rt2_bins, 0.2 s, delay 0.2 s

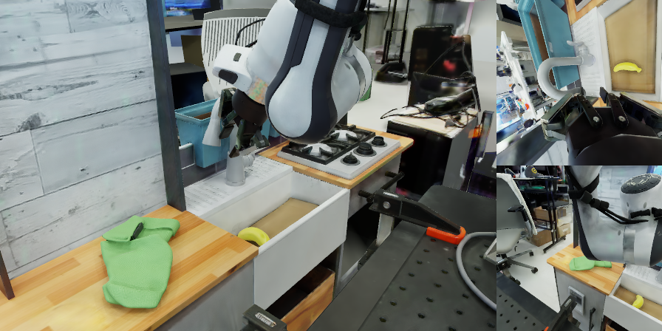R 716 -221 138, 59 -15 -80, -78 19 -60, 40. Camera 194 333 437, 59 -69 -42, -76 -65 0

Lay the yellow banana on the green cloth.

0 107 120 115 158 133 79 76
